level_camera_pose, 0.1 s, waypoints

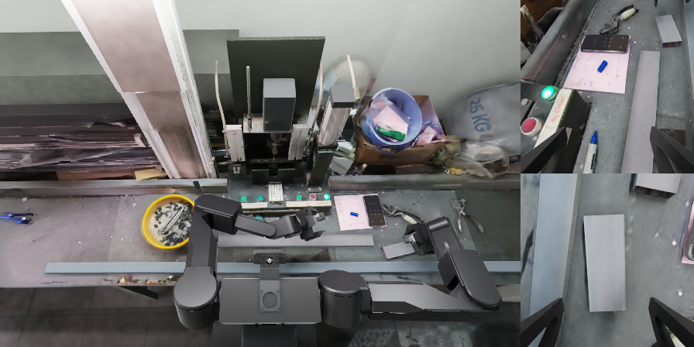R 603 1182 324, -26 97 -5, -19 0 98, 75. L 227 1103 388, 78 56 30, 26 15 -95, 72. Camera 1266, 0 88 48, 100 0 0
R651796331474597495481500598075 L557776347578556530526515405072

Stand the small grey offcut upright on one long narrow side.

R646803330475597495481500598067 L556776347578556529525515404074
